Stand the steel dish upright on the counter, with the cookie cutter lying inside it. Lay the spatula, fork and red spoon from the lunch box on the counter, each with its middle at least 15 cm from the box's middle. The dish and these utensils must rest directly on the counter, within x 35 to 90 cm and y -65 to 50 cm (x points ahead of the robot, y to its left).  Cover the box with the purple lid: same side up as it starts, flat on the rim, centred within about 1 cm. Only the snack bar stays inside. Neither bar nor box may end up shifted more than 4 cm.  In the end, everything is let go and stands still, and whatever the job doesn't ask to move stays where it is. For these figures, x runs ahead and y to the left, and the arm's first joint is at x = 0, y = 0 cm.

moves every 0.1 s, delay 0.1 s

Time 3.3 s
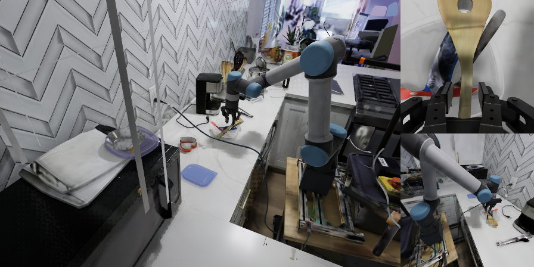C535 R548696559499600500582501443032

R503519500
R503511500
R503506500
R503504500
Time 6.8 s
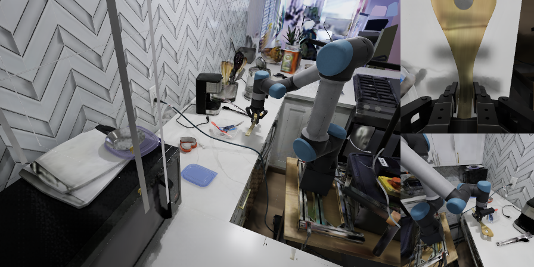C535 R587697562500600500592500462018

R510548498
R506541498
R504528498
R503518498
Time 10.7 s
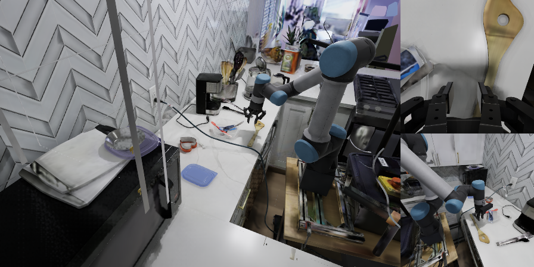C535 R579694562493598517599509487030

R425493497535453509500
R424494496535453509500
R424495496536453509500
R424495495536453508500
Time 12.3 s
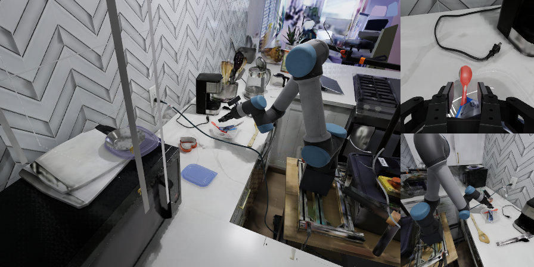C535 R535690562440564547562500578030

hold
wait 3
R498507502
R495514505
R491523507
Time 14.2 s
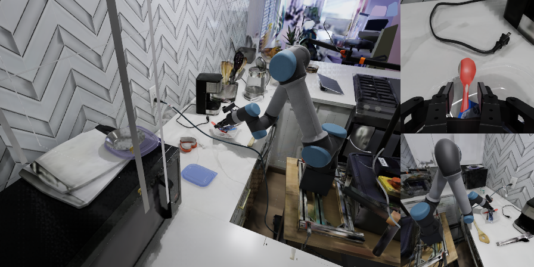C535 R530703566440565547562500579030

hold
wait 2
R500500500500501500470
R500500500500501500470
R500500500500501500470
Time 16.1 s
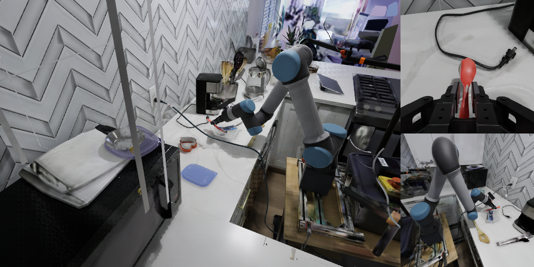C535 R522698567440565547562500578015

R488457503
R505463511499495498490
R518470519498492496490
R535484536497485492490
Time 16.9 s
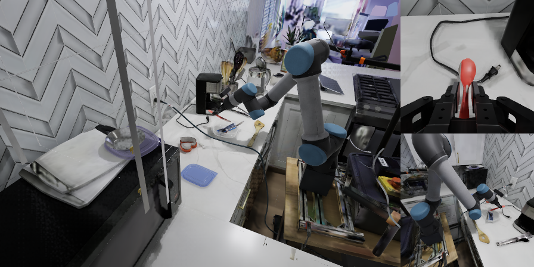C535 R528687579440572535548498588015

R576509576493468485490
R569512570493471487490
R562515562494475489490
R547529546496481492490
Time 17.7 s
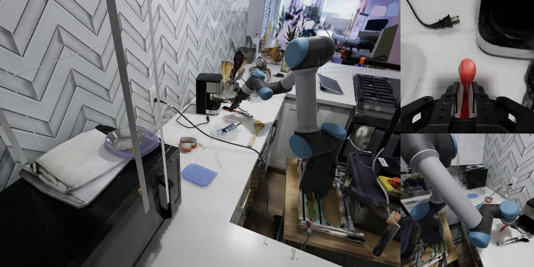C535 R553699606448585506511500599015

R503536503
R502525501
R502517500
R502510500
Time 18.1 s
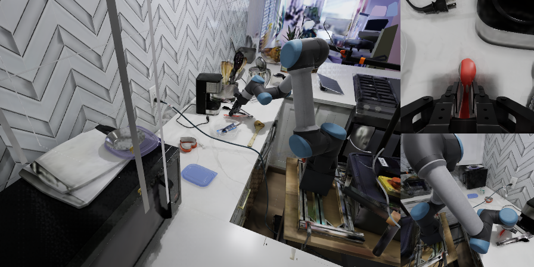C535 R554708608448585505510500599015

R502506500
R502503500
R503502499
R502502499
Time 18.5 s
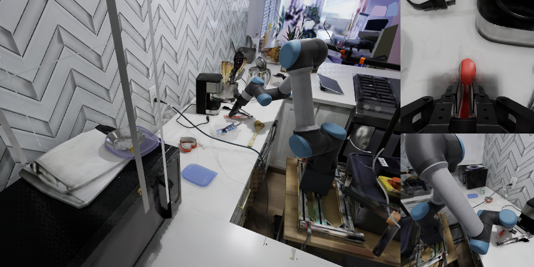C535 R554710608448585505510500599015

R502501499
hold
hold
hold
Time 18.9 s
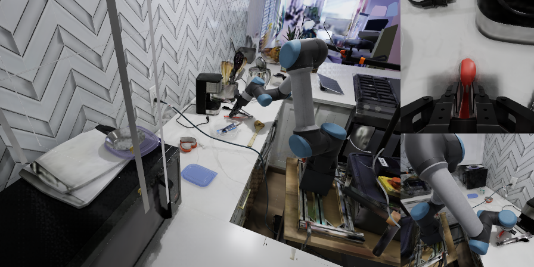C535 R555710607448585505510500599015

hold
hold
R499499500500500500516
R499499500500500500516
R499499500500500500516
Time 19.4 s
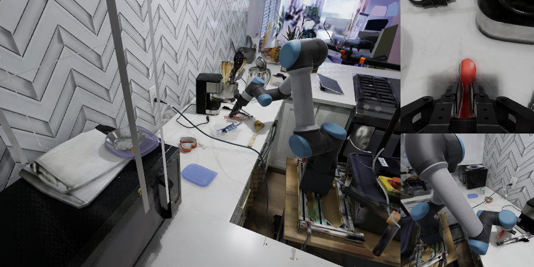C535 R555710607448585505510500599015

R499499501500500500516
R499499501500500500515
hold
hold
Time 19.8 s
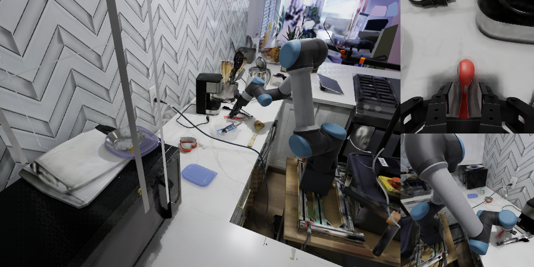C535 R555710607448585505510500599031

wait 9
R503491499
R506482499
R511466492500497497500
R516453486501495493500
R517452473502490486500
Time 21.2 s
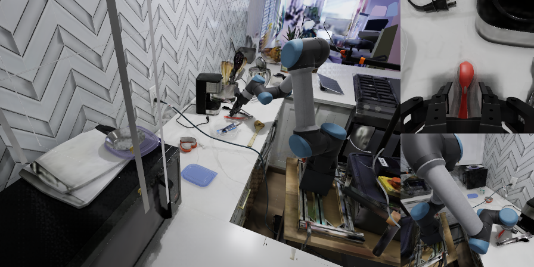C535 R555706607449586505509500600031

R517455462503486479500
R515460449505480471500
R514463440506476464500
R514465433506472460500
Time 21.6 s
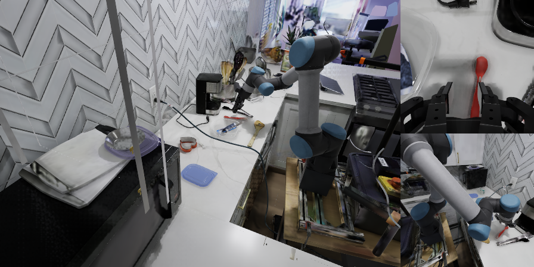C535 R559695599463593502499497600031

R514466430507471457500
R513468434507472460500
R512470439506474462500
R509475451505479470500
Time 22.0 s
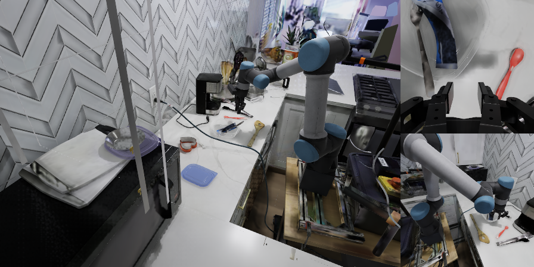C535 R562688583495600503474496597031

R507480462504483476500
R505486475503489485500
R503491485502493491500
R502494492501496495500
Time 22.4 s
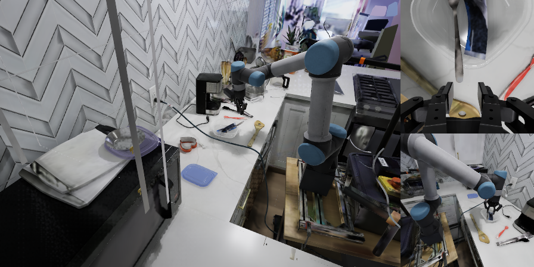C535 R564683573516598507460500592031

R501497496501498498500
R500498499
hold
hold
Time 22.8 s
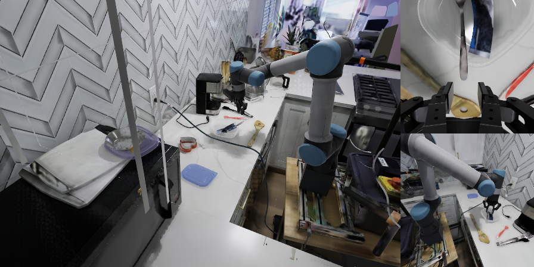C535 R565682571519598508458500591031

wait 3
R502509500
R503518500500499500500
R506532499
R508544499499498499500
R509546499
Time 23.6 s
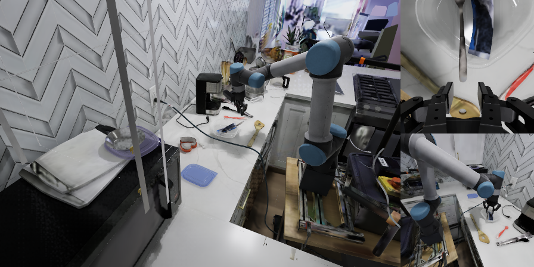C535 R565685571518598509457499590031

R509544499
R509538500
R508534500
R507525500
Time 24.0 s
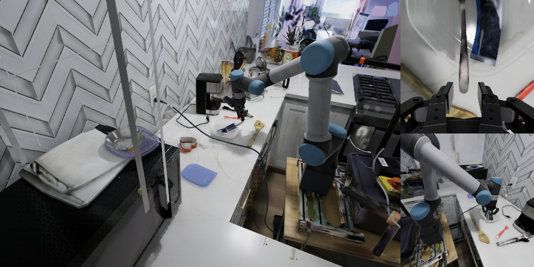C535 R566694571518598509455500589031

R505518500
R504511500
R503508500
R503506499
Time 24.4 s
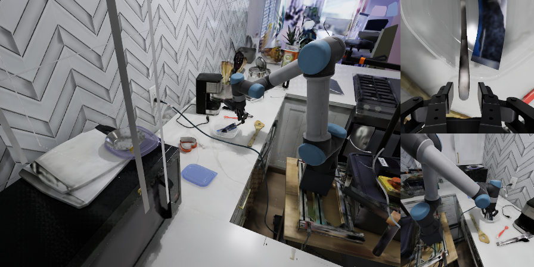C535 R567698572519598509455500589031

R503505499
R503504499
R502503499
hold
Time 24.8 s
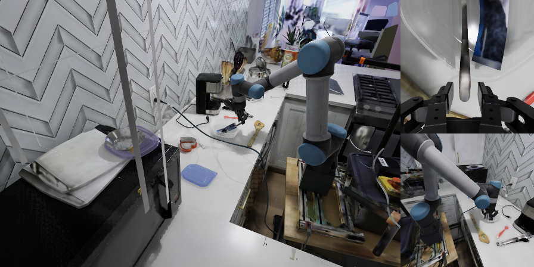C535 R567699572519598509455501590031

hold
hold
hold
hold
R500499500500500500470
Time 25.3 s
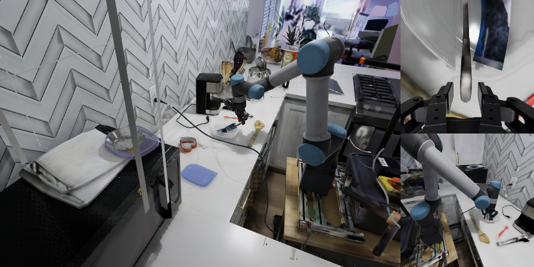C535 R568700571519598509456501590031

R500499500500500500470
R500499500500500500470
hold
R499499501501500500478
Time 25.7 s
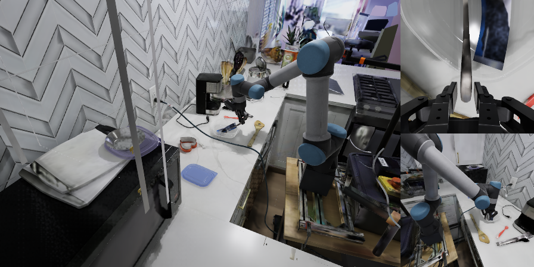C535 R568700571519598508456501590018

R499499501501500501487
R499499501501500501487
R499499500500499501487
hold
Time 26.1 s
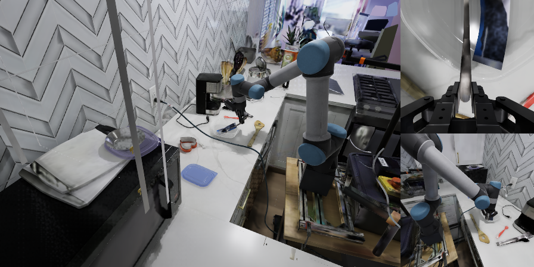C535 R568700572519598509456500590014

hold
hold
hold
R503490499
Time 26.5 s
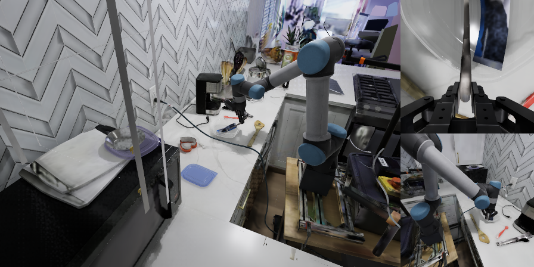C535 R567700571518598509455500589014

R506480498
R510463496
R514449494
R512449483499499501490
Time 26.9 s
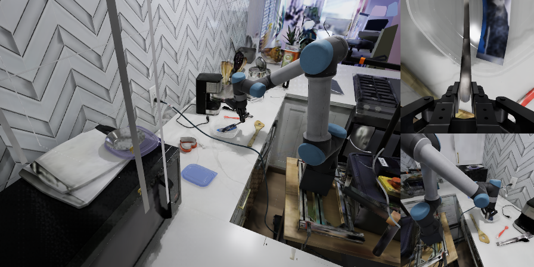C535 R569696571518598509455501589014

R509453473499497502490
R501469452497494504490
R494484433496490506490
R488496414494487508490
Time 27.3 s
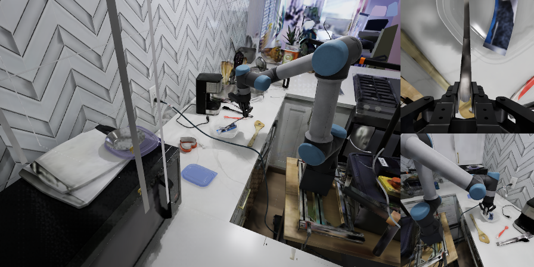C535 R571685565517598508453501588014

R485504401493485509490
R483509392492484510490
R482511387491483511490
R481512385491483511490
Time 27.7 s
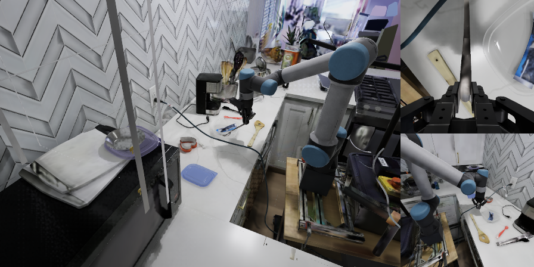C535 R568685542509600504443502582014

R481512384491483511490
R482512384491483511490
R482512385491483511490
R485517397492485510490
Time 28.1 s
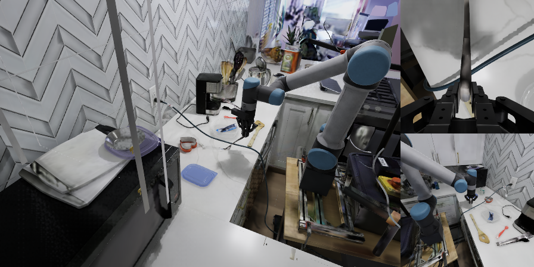C535 R563687515499600497431502573014

R487522410493487508490
R491538434495490506490
R494553454497493504490
R497558472498496502490
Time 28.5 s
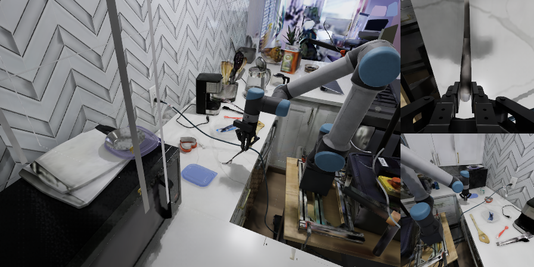C535 R560693493492599491424500565013

R499558484
R500549491
R500540495
R501528497
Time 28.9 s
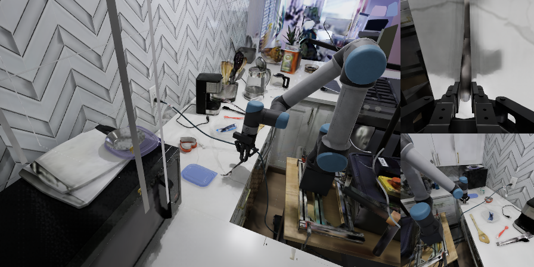C535 R559706488491599489422500563013

R501518498
R501510498
R501506498
R500504498
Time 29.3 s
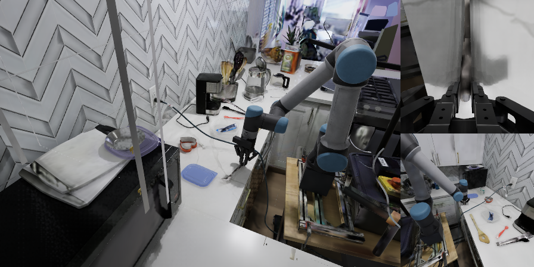C535 R559711488491599489422500562013

R500502499
hold
hold
hold
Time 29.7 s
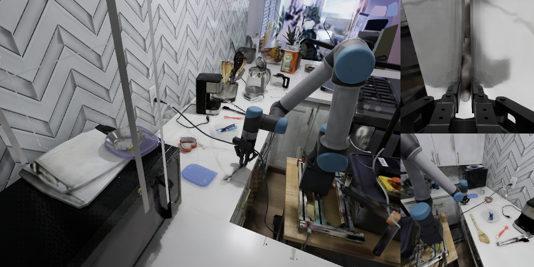C535 R559712487491599489422500562013

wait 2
R500499500500500500514
R499499501500500500509
R499499501500500501509
R499499501500500501509
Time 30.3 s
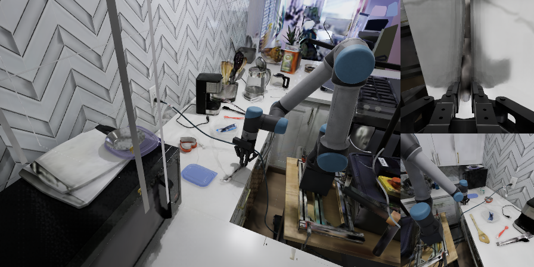C535 R560712487492599489422501562014

R499499501500500501507
hold
hold
hold
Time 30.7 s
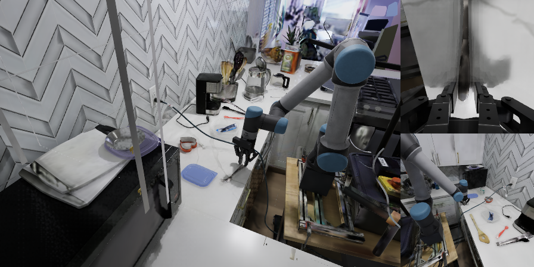C535 R559711488491599489422500562022

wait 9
R500490499
R500480499
R493460495501498501500
R486443491502496503500
R469431481503491506500
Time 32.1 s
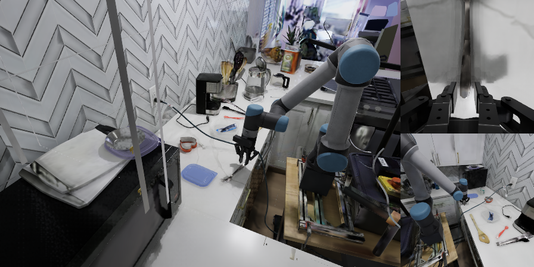C535 R559707487491599489422500562022

R454424472504487509500
R441422464505483512500
R433421459506481514500
R428421455506479515500
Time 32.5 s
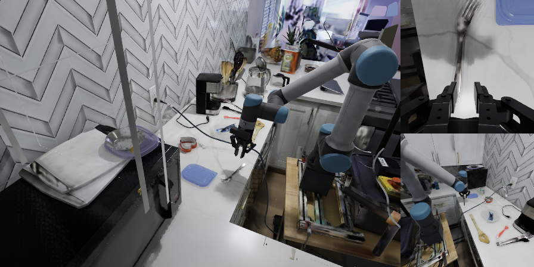C535 R550691481486599490416493555022

R426420454506479515500
R425421453506478515500
R425421452506478515500
R425422452506478515500
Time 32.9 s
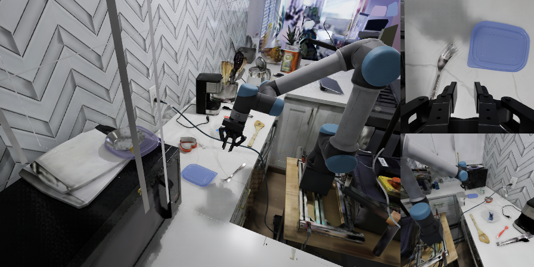C535 R532672471475596492410480539022

R425422452506478516500
R425423452506479516500
R424423452506479516500
R424423452506479515500
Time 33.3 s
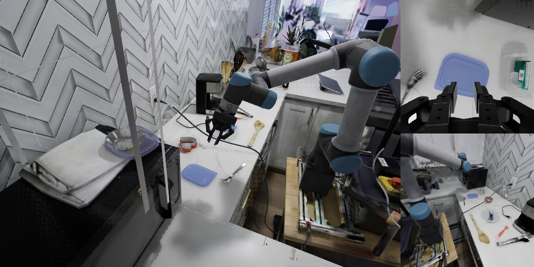C535 R515653459464593491408467521022

R425423452507478515500
R425423452507478515500
R425423452507478515500
R425423452506478515500
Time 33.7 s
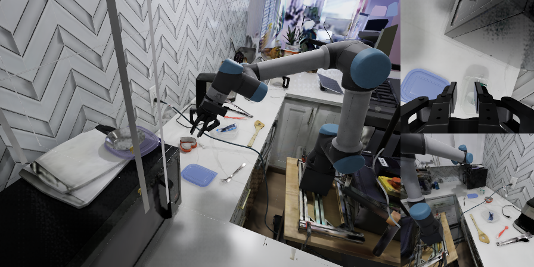C535 R496635448455588488411455503022

R425423451506478515500
R431429454505480514500
R437434457505481513500
R449448465504485511500
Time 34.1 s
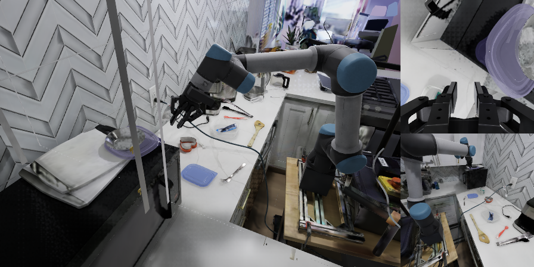C535 R479617437446583483418444485022

R460459472503488509500
R474473481502492506500
R484484488502495503500
R491492493501497502500
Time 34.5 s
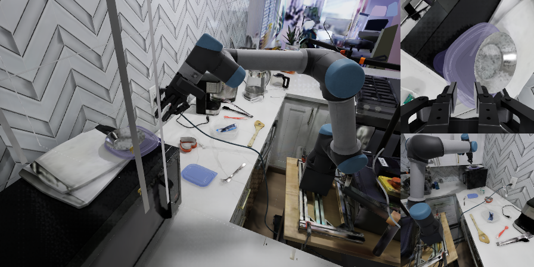C535 R468606430442579480425439475022

R496496496
R498498497
R499499497
R499500498
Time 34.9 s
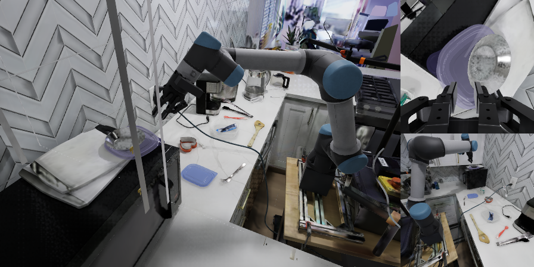C535 R467604429442578479426438473022

hold
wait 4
R495506498
R490513496
R481524491
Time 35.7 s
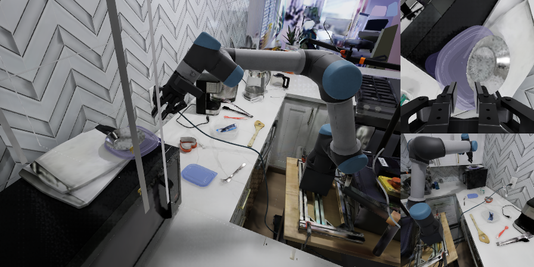C535 R467605428441578479427438473022

R474533488
R473534488
R474533489
R478529491
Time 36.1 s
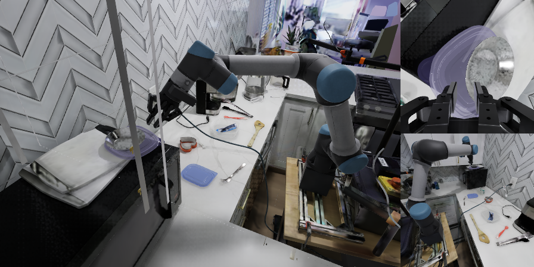C535 R461612426441578479427438473022

R481525493
R483522494
R485519495
R489514497
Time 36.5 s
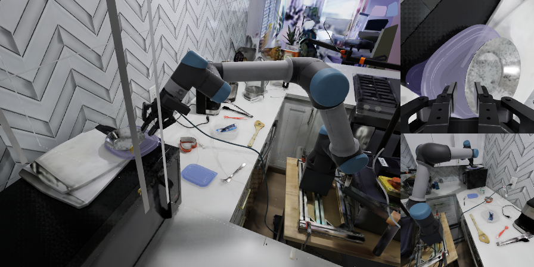C535 R456618424442578479427438473022

R493509498
R496505499
R498502500
hold
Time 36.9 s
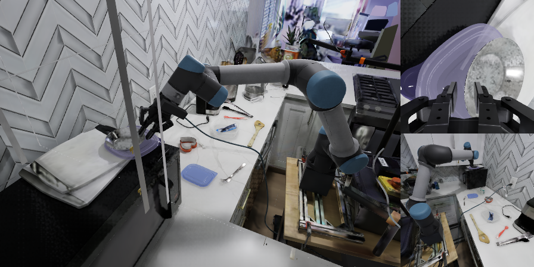C535 R454621423441578479427438473022

hold
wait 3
R500500500500501499478
R500500500500501499478
R500500500500500499478
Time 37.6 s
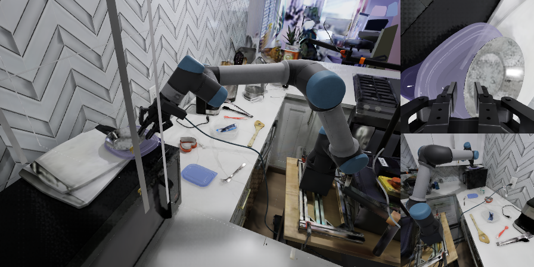C535 R454621423441578479426438473022

hold
R501501500500500500487
R501501500500500500495
R500502500500500500495
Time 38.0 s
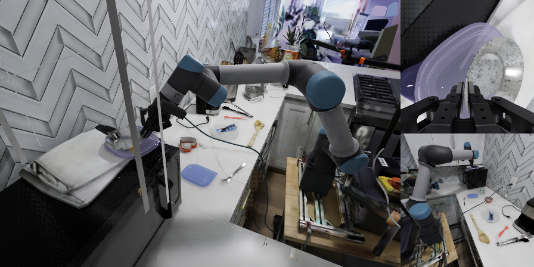C535 R454620423442579479426438473006

R500501500500500500495
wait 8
R503491502
R506481504
R514471512
R522462520
R538466535
R552474547
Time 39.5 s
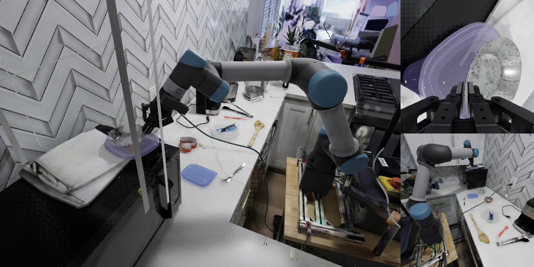C535 R457616425442579479426439473005

R567484560
R578491568
R584501573
R587510576
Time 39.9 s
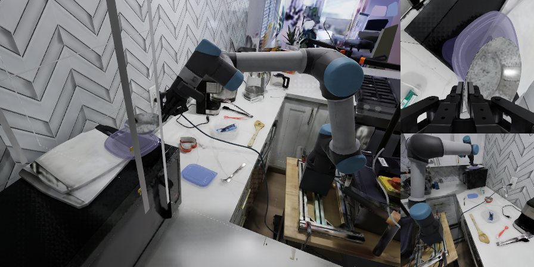C535 R471612438442579479426439473005

R586525574
R584537572
R578553567
R573565562
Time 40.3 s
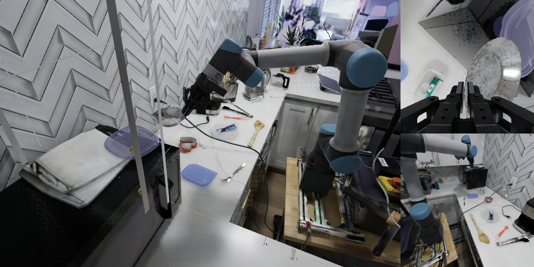C535 R491618456442579479426439473005

R567575558
R563582554
R561586552
R559588551
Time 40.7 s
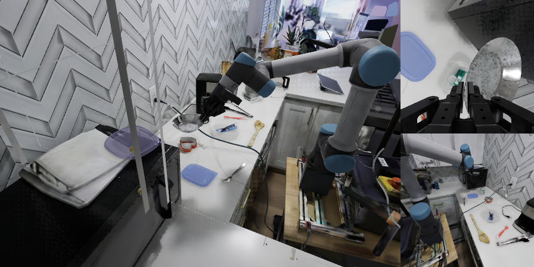C535 R507636471442579479426439473005

R559588550
R558589550
R558589549
R558589549
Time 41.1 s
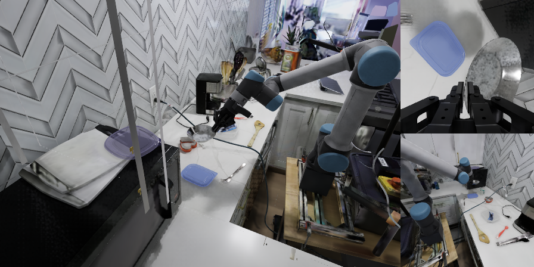C535 R521658483442579479426439473005

R558589549
R558589549
R550587543
R543584536
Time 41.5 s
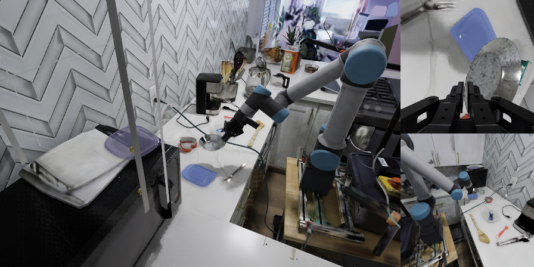C535 R535680495442579479426439473005

R530574525
R519565515
R510552509
R505541504
